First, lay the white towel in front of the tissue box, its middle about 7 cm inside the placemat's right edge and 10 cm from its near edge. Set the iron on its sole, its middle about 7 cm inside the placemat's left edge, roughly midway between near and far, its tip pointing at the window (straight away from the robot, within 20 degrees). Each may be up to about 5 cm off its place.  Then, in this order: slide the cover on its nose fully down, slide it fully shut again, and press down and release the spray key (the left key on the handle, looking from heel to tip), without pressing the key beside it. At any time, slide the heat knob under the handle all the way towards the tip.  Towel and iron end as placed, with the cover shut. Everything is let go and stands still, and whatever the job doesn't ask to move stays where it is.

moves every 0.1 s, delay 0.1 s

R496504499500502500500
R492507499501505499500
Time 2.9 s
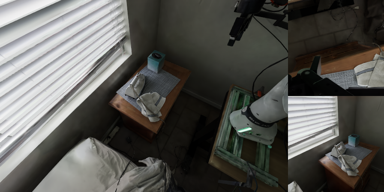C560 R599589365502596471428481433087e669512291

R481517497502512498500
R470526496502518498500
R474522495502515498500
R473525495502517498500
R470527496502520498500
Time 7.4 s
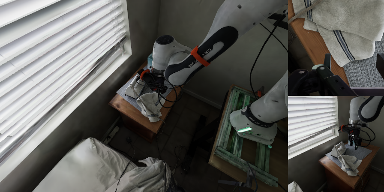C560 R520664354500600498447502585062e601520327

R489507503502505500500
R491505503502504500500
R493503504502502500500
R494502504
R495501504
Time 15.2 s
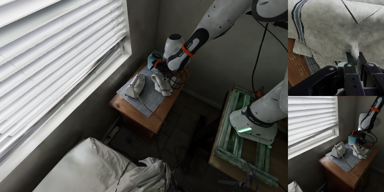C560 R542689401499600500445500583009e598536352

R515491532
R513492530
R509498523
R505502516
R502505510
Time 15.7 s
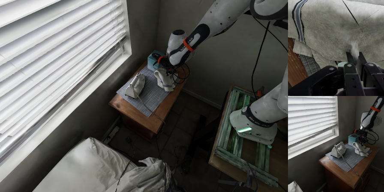C560 R548690410499600500445500583009e600538356

R500504508
R499501508
R499499508
R499499508
R499500508
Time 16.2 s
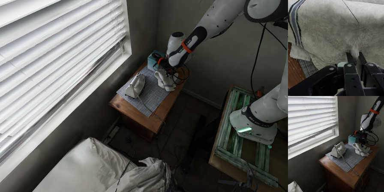C560 R549694411500600499445501583009e599541358

R499501508
R499499508502499500527
R499497508502499500527
R499497508502499500526
R498496508502500500517
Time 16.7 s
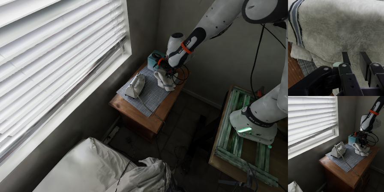C560 R549695411500600498444502583024e599542358

R498495508502500500508
R497494508
R498494507
R499495504
R499496501
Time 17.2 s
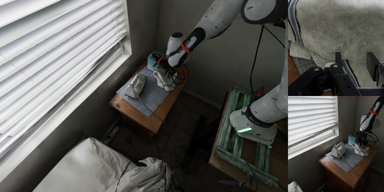C560 R549695413500600499444500583037e599542358

R500497499
R500497498
R501497498
R501497499
R502497499
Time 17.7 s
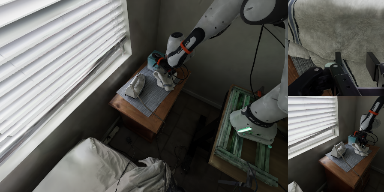C560 R548695413500600500444500583037e598542358

R502497499
R502498498
R501498498
R502499497
R502499497
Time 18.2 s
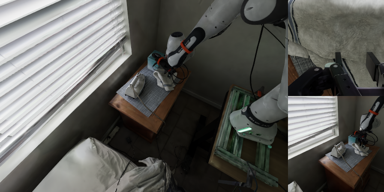C560 R548694414500600500444500583037e598542358

R502500497
R502500497
R501500498
hold
hold
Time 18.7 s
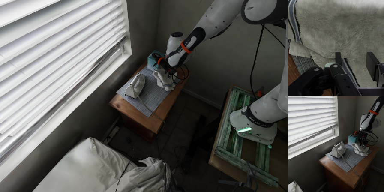C560 R549694413500600500444500583037e598542358

R500492500
R500485500
R499466499
R499449498
R488441493500500500507
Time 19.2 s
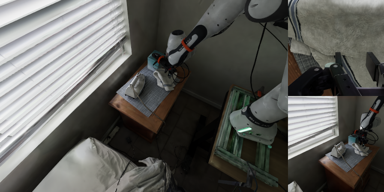C560 R548690414500600500444500583037e600539356

R478440488500500500507
R468453483499500500517
R462467481499500499512
R459479482499501499509
R468490490
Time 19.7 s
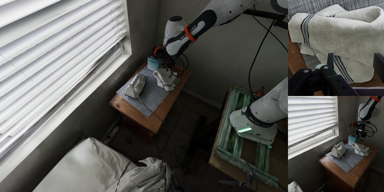C560 R539670409500600500443500582056e602529347

R466492493500500499510
R463491494500499500510
R457489494500498500508
R452490492500495499500
R450492491500492499500
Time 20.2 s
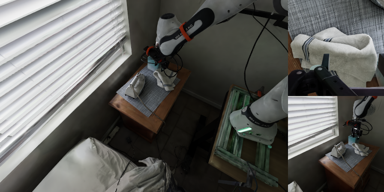C560 R526665403499600500441500581066e599528343

R453497494500491499500
R452502496501487499500
R452505497501483499500
R458508500501483499500
R456508500501480498500
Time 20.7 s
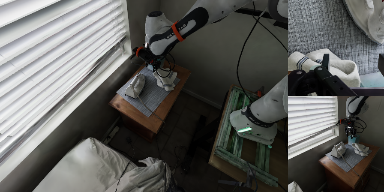C560 R510660396499600499431500572066e595531341

R456508501501479498500
R457507501501481499500
R460507502501483499500
R466508504502485499500
R471509506502486499500
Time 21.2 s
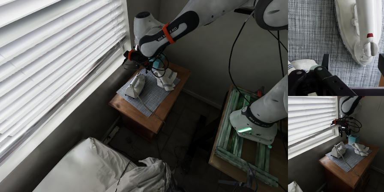C560 R497659391499600498417500556066e589536342

R475509507502488499500
R478509507501490499500
R481509508501492499500
R485509509502494499500
R486509509502494499500
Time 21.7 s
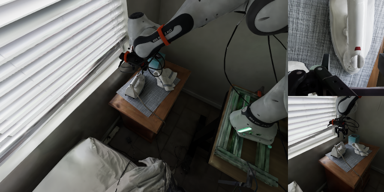C560 R491659389499600498412500547066e586539342

R487508508502494498500
R486508507502493498500
R486508508501493499500
R488509509501495499500
R491509510501496499500
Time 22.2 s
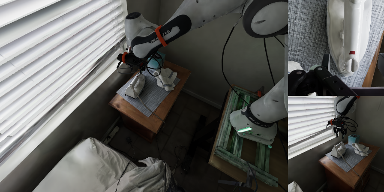C560 R488658389499600499410500543066e585541342

R493509510502497499500
R493509510502497499500
R494509510502497499500
R494509510502497499500
R494508509
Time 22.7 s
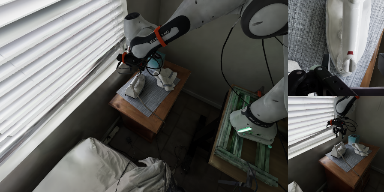C560 R487659389500600499409500541066e584542342

R495505506
R496502504
R498499502
R500498501
R501498500
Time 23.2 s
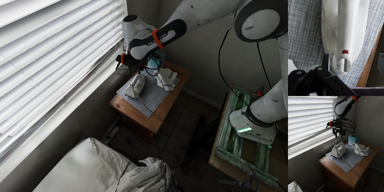C560 R486661391500600501408500540066e583545343

R502498499
R502499499
R502499499
R502499499
R502499499
R502499499
R502499499
R502499499
R502499499
R502499499
R502499499
R502499499
R502499499
R502508497500501500500
R502517495
R501529494500502500500
R497536495
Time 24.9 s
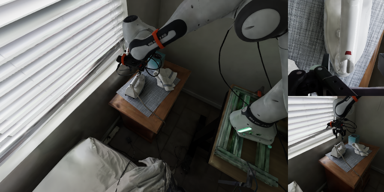C560 R487663390502600499408502540066e583546344

R493539496501503502500
R491533498501503502500
R490529500502503502500
R489525502502504503500
R489522503502504503500
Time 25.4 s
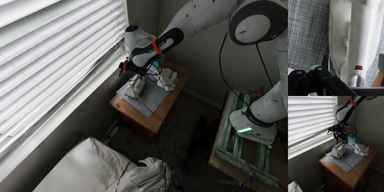C560 R489673388502600498408503539066e581549345

R489520504502504502500
R490519504502503502500
R489516505503503502500
R488516505503503502500
R488517506503503502500
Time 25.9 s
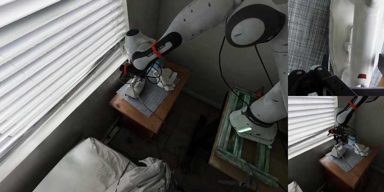C560 R489677387502600497408503539066e580551345

R488517506503503502500
R488514507503503502500
R487512507503503502500
R487509507503503502500
R487508507503503502500
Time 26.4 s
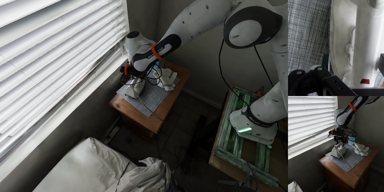C560 R489680387502600497408503539066e579552345

R487508507503503502500
R487508507503503502500
R488508505503503502500
R491506503502502502500
R495503502
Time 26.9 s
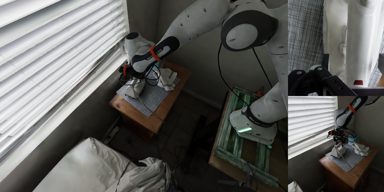C560 R487681388501600500409501541066e578554345

R499500501
R501498501
R501498500
R502498499
R502499499
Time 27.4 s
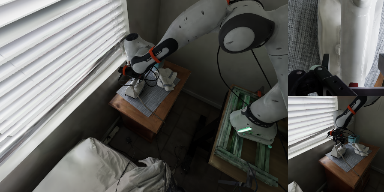C560 R486682389500600501409500542066e577555345

R502499499
R502499499
R502499499
R502499499
R502499499
R502499499
R502499499
R502499498
R502499498
R501499498
R501499498
R501498498499500500460
R501498498499500500460
R501498498499500500460
R500499499499500500460
R500500499499500500460
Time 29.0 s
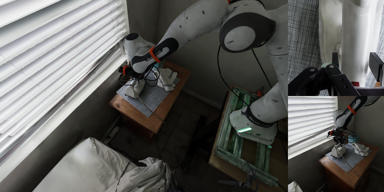C560 R486682389500600500409500542040e578555345

R500500500500500500465
R500500500500500500465
R500500500500500500465
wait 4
R500494500
R500487500
R500478499500497499490
R500469498500494499490
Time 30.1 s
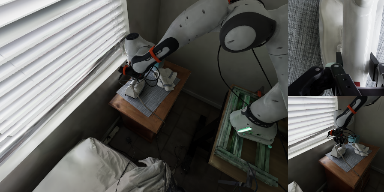C560 R486682389500600500409500542035e578555345

R500469494500486500490
R501471491500479500490
R502476489500475500490
R504481489501472499490
R504484490502471499490
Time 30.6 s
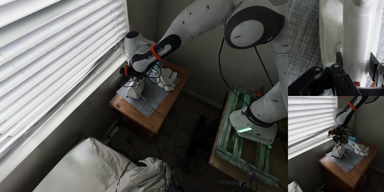C560 R486678384499600498403500524035e579551344

R504485492503471500490
R503484493503471500490
R502483494503471501490
R500483495504470501490
R500483495504470502490
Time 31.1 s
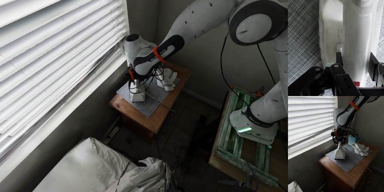C560 R488678378501600496401501489035e581549344

R499484495504470502490
R499484495503471502490
R499484495503471502490
R499484496504471502490
R499484496504471502490
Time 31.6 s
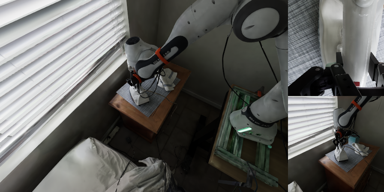C560 R490678372502600496411500455035e582547344

R499484496504470502490
R499484496504471503490
R498484496504471503490
R498487498504474503490
R498490500504477502490
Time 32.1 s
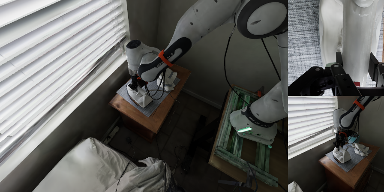C560 R491679366502600496432499427035e583546345

R496494504504484502490
R495496507504489502490
R493497510504493503490
R491498511504495503490
R490499511503496503490
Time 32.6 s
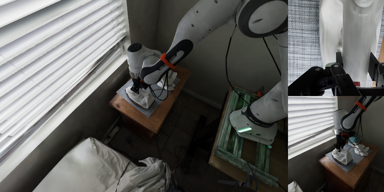C560 R493681364502600497444499417035e584545345

R490501511503497502490
R490504511503497502490
R489504511503498502490
R489503511504498502490
R489503511504498502490
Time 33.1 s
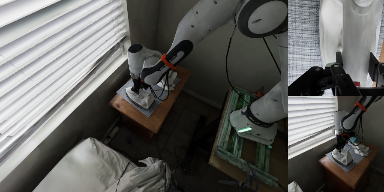C560 R493682364502600497445498417035e584546345

R489503511504498502490
R489503511504498502490
R489503511503498502490
R489503510503499502490
R490502509
R492502507
R495502505
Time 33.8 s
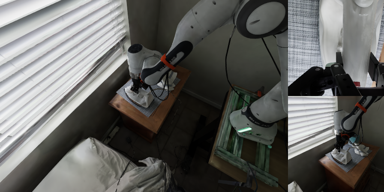C560 R491682366500600499447499415035e583546345

R498502502
R500502500
R501502499
R502502499
R502502499
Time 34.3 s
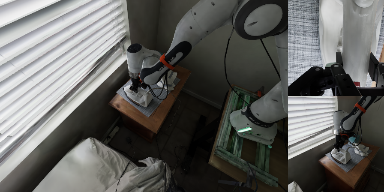C560 R490682367500600500447500415035e583547345

R502502499500500499531
R502502499500500499531
R502502499500500499531
R502501497499500499523
R503500496499500499515
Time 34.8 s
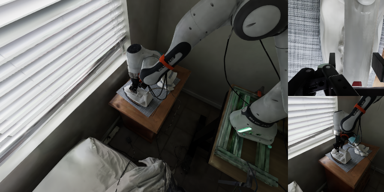C560 R490683368500600500447500416056e582548346

R503498497499500500506
R503497497
R503497497
R503497497
R503497497
R503497498
R503498498
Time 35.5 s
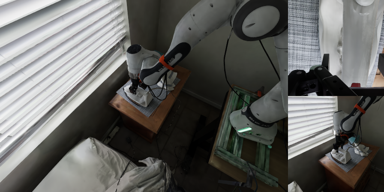C560 R489683367500600500447500415066e583548346

R504498499
R501498498494500503500
R498499497488500507500
R495499496482499511500
R493501497478498514500
R490505497476498516500
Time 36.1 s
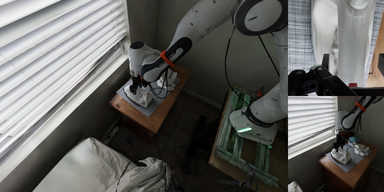C560 R489681365495599489446488417066e586548351

R487508497476498517500
R485511495478498516500
R483512494480498515500
R482514494486499512500
R480515495491499509500
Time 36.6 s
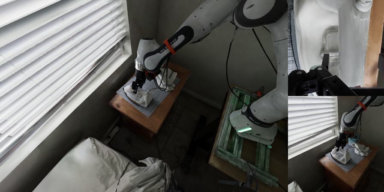C560 R489682364480591463451458424066e595554364

R482513497495499507500
R483513498497500505500
R485513500498500504500
R486514502499500504500
R487515503500500504500
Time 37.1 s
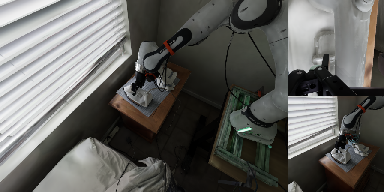C560 R487685361477587458453452426066e596559367

R487516504500500503500
R488516505500499503500
R489514506500499503500
R490514505
R490513504
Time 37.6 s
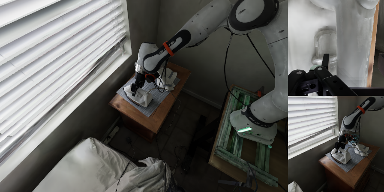C560 R486686361475587457453451427066e595561368

R491513504
R491513504
R492513503
R494513502
R495513501
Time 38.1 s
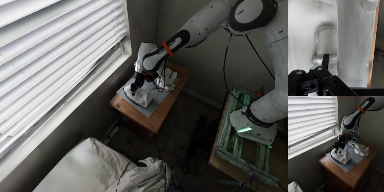C560 R485686362475587457454450427066e595562368

R495513501
R496513501
R493513502
R491513503
R489512505
R488512505
R489512504
R489512504
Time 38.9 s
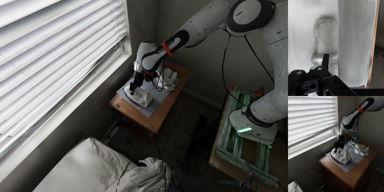C560 R483686363473587458454450427066e594563368

R489512504
R491512503
R493512502
R494512501
R496512501
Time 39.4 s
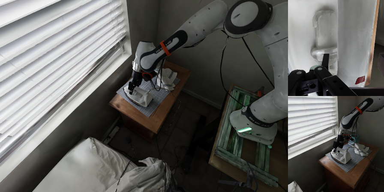C560 R481686364473587458454450427066e593564367

R496512500
R496512500
R496512500
R496512500
R498507502
R500503504
R502495508502499499500
R504488512504499497500
R501485517510499493500
R499483520517499489500
R495482521522499486500
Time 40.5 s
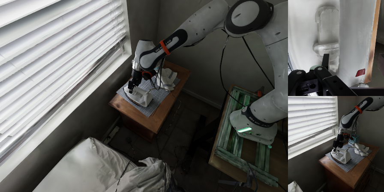C560 R481685366475588460453453425066e592563365

R492481520525500484500
R490480521526500484500
R491481523526501484500
R485488528523501486500
R478495532520502488500
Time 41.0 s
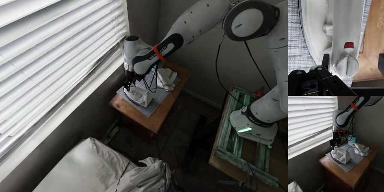C560 R477679371491599486450483415066e582557352

R475507532513502492500
R474518529508502495500
R477525526505502497500
R484529521503502498492
R490527515503501498492
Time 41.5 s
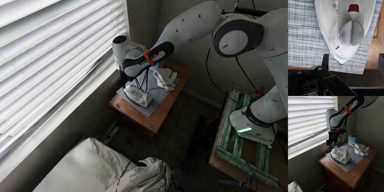C560 R470680378498600497448497415065e575564346

R494522511503500498495
R497517508503500498500
R498512507503499498500
R499510507503499498500
R499511508503499498500
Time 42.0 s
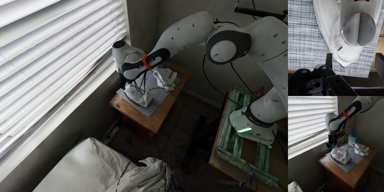C560 R469687379499600497447497415058e573572346

R500512508503499498500
R500512508503499498500
R500509507503499499500
R499506507503499499500
R498504508503499499500
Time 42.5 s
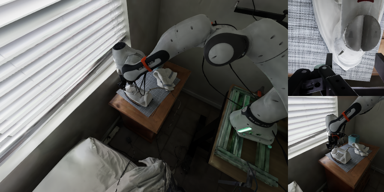C560 R469689379499600497447497415058e572574346

R498503508503499499500
R498504508503499499500
R499504506503499499500
R500503503
R501501501
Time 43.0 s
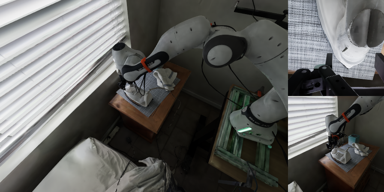C560 R469690380499600499448499415058e572575346

R501500501
hold
hold
hold
hold
